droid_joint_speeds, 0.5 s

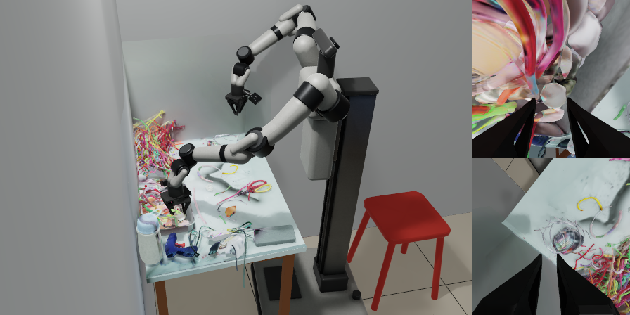R joints -66 99 -79 -124 -29 -30 -55, 266 -314 215, 0 0 -100, 61 79 0, 21. L joints -46 6 -52 -52 -25 54 -66, 535 135 43, -3 8 -100, -92 -40 0, 44. Camera 453 1585 1280, -8 -82 -56, -100 9 0

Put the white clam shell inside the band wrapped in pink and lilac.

[0.00, 0.00, 0.00, 0.00, 0.00, 0.00, 0.00, 0.76, 0.02, -0.03, 0.03, 0.05, -0.03, -0.03, 0.02, 0.51]
